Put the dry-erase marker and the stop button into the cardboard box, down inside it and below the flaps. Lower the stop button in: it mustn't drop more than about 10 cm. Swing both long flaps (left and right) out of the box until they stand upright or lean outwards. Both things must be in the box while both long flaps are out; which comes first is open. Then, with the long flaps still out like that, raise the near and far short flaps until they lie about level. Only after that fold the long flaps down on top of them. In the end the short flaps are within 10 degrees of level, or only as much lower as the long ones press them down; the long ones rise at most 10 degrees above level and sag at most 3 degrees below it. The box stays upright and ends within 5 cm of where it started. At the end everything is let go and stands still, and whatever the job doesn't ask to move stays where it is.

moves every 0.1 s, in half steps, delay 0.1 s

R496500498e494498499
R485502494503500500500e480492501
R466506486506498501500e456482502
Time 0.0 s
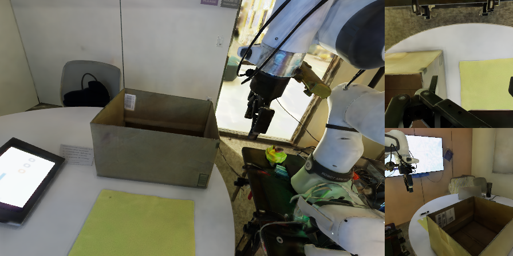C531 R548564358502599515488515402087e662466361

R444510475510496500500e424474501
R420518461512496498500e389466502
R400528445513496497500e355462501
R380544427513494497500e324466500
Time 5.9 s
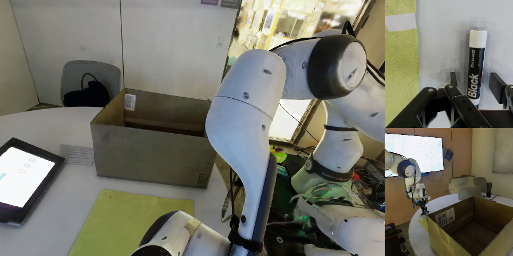C531 R498658275500600501499501400045e555519345

hold
hold
hold
R504498502499500498460
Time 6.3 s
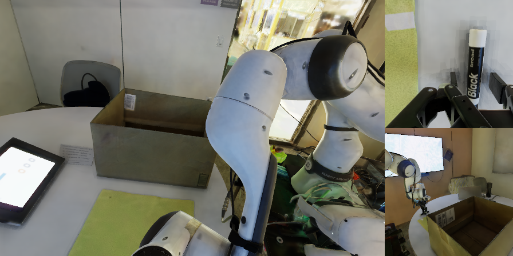C531 R498658275500600500499500400045e556519345

R503498500499500498460
R504498502499500498463
R504498502499500498472
R504498502499500498481
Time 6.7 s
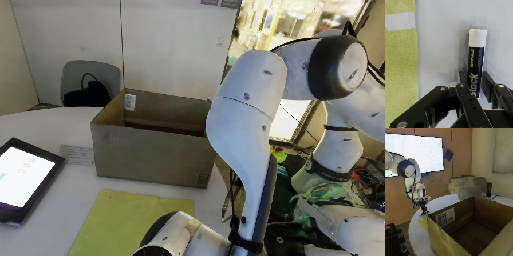C531 R498658275500600500499500400020e556519345

R504498502499500498489
R504498502499500498489
R504498502499500498489
R504498502
R504498502
hold
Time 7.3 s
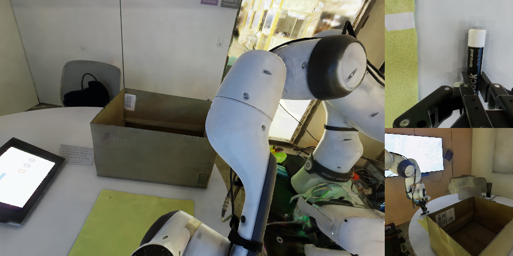C531 R498658275500600500499500400017e555519346

hold
hold
hold
hold
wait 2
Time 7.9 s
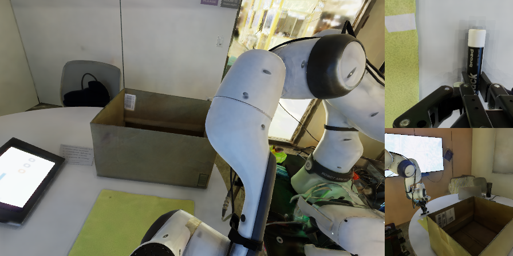C531 R498658275500600500499500400017e555519346

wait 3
R497488500
R497478500
R498448501
R498422504
R497398525
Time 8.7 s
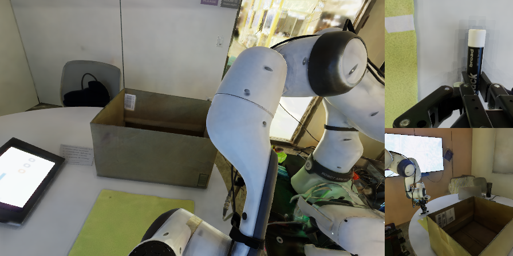C531 R499654274500600498498498400017e556515347

R495386545
R494384582
R492388609
R494394627
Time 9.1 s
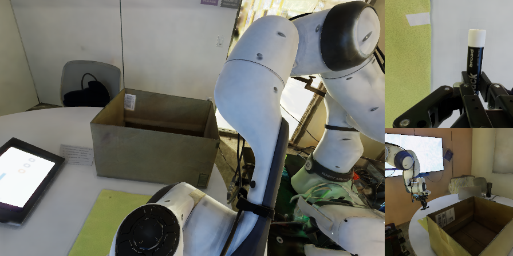C531 R497640279500600498498498400017e559506353

R495396635
R496396633
R497394631
R494392627
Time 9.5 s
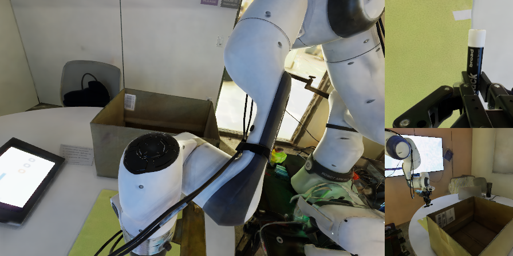C531 R495626298501600498498499400017e565493364

R493390626
R492390624
R490390623
R489390624
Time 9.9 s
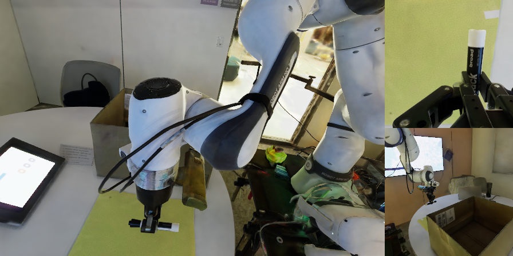C531 R493612318502600499498499400017e574482373

R488388622
R483390623
R480392623
R478408610
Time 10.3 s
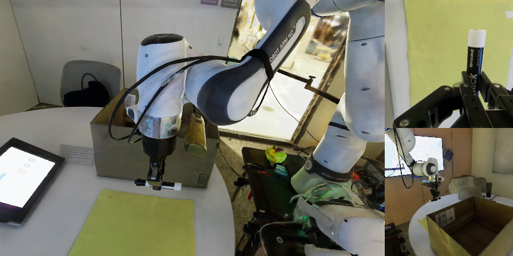C531 R492598337502600499498499400017e585474378

R478422597
R476432586
R472440581
R468442582
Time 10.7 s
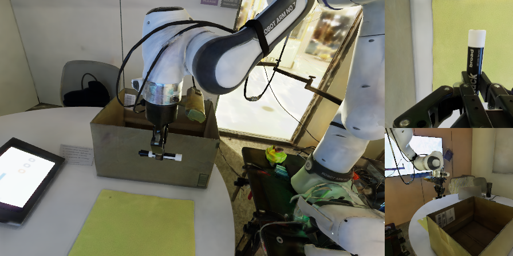C531 R491589353502600500498500400017e592469379

R462444584
R455446587
R451450590
R448454592
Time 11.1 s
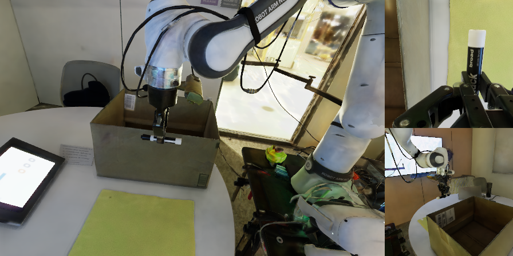C531 R488584367502600500499500400017e595468381

R446460592
R443466592
R438472593
R444480568
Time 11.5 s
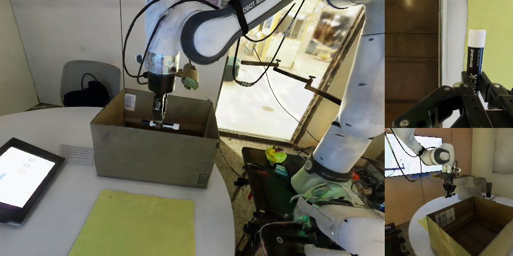C531 R486581380502600501498501400016e595469384

R441486570
R439490577
R436490592
R443490579
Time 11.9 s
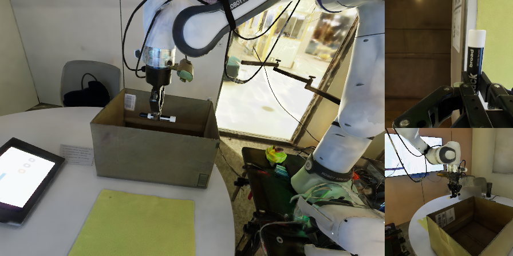C531 R482580389502600499498499400016e593471388

R441498586
R440504589
R438506593
R436518600
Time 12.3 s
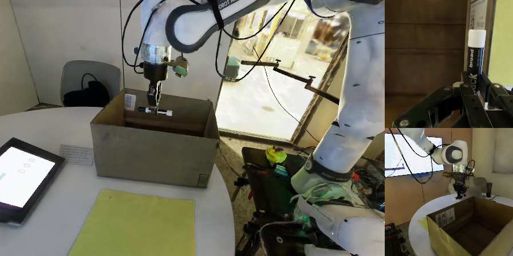C531 R478581401501600498498498400016e589475393

R436528602
R440530591
R442544587
R442552585
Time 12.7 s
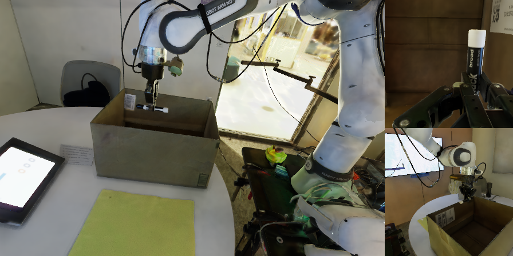C531 R473585412501600498498498400016e585480399

R446550576
R446562571
R447572568505500503490
R447572562507500502490
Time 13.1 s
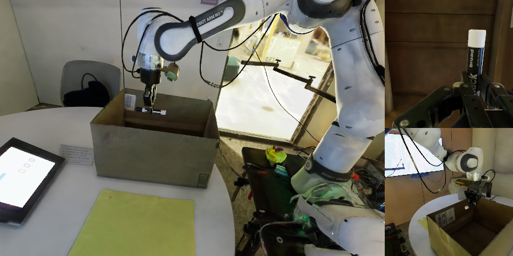C531 R471594420502600497498497400016e580487404

R446582558507500505490
R446588554507498505490
R447596552507498505490
R451572544507498505490
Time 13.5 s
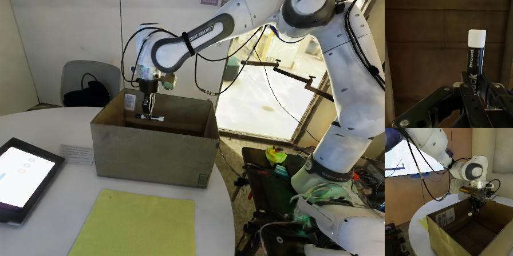C531 R469604424503600497498497400016e577493407

R452576543507498505490
R454578545508498507490
R453590547509498505490
R457576542509498505490
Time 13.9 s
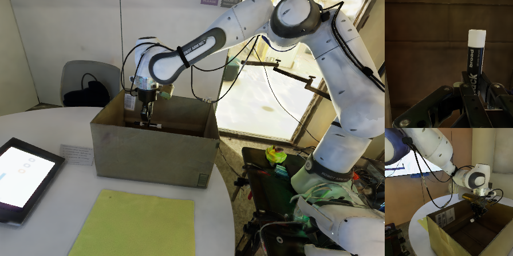C531 R467615427502600496498496400016e573500410

R457582542508498504490
R457586542508498504490
R456594548509498505490
R458604546509498505490
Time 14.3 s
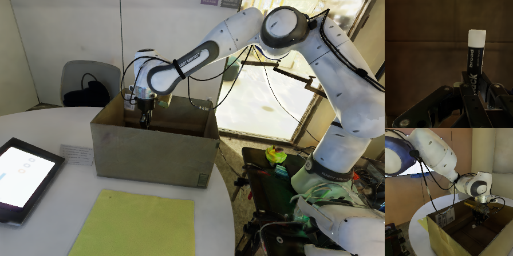C531 R465626430503600496498496400016e569508412

R459608545509498505490
R462594538509498505490
R463584534509498505490
R465572530509498505490
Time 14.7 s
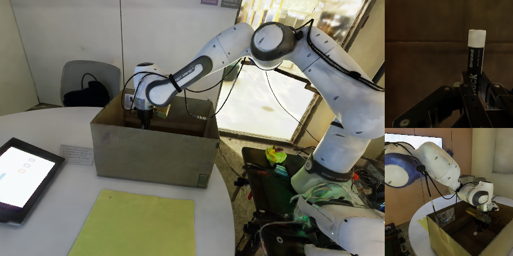C531 R464639433502600496498496400016e566518413

R467564529509498505490
R470550529511498504490
R471544528510498503490
R473540527510498503490
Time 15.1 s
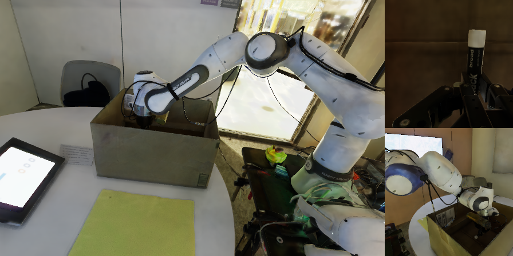C531 R463647433502600496498496400016e564524413

R477538526510498503490
R479538525510498503490
R482536525510498503490
R480536526511498504490
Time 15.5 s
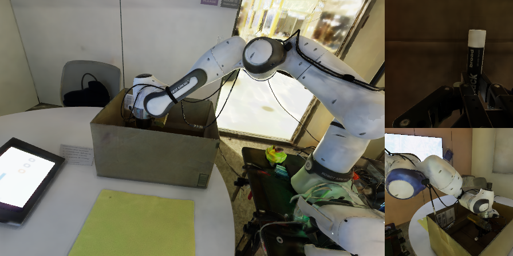C531 R462650433502600495497495400016e563527413

R480536526511498504490
R480530523511498504490
R480526523510498503490
R480520523510498503490
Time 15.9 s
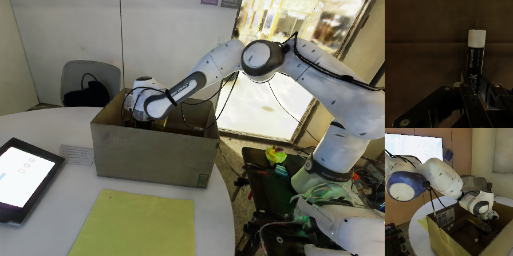C531 R462652433502600495497495400016e563529413

R480516523511496504490
R483516524510496503490
R483516524510496503490
R485514520510498503490
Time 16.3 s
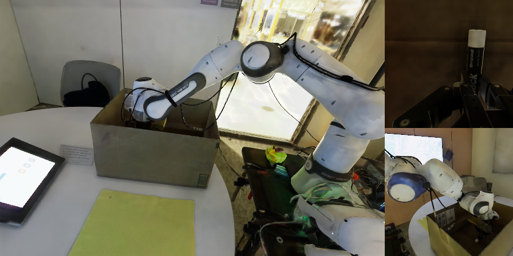C531 R462653435501600497498497400016e562531412

R486512514507500502490
R491506507
R494500505
R498496504
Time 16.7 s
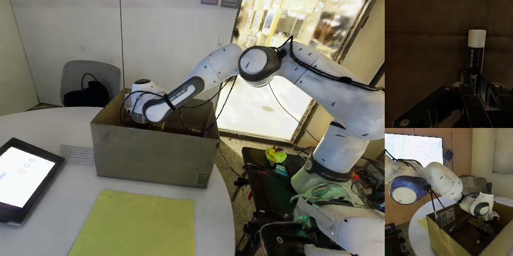C531 R460655436500600500500500400016e561533411

R501496502
R504496499
R506498498
R506498498
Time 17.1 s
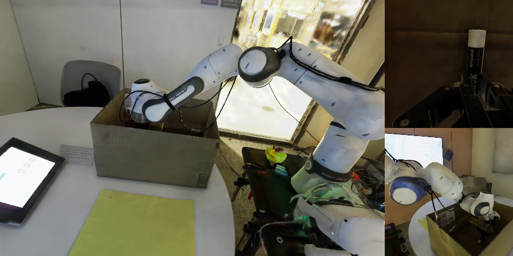C531 R459655437500600500499500400016e561533411

R506498498
R506498498
R506498498
R506498498
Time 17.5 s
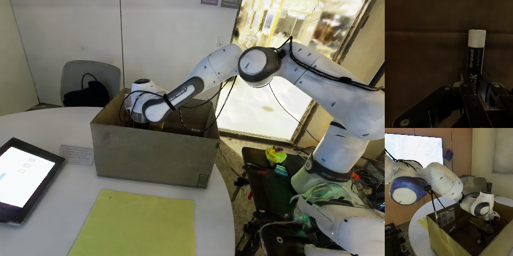C531 R459655437500600500498500400016e561533411

R506498498499500498524
R506496498499500498524
R506496498499500498523
R506496498499500498514
